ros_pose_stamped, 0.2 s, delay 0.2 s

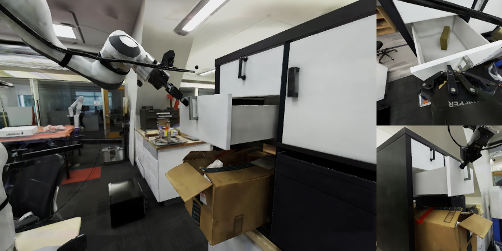R 549 95 536, 71 -25 -66, -34 -94 -1, 0. Camera 256 -471 533, 47 87 -14, 88 -47 0
pose: {position: {x: 0.5490, y: 0.0954, z: 0.5363}, orientation: {x: 0.897, y: -0.162, z: 0.406, w: 0.066}}
gripper: {position: 0.0000}

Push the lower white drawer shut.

pose: {position: {x: 0.6250, y: 0.0944, z: 0.5410}, orientation: {x: 0.893, y: -0.155, z: 0.417, w: 0.069}}
gripper: {position: 0.0001}
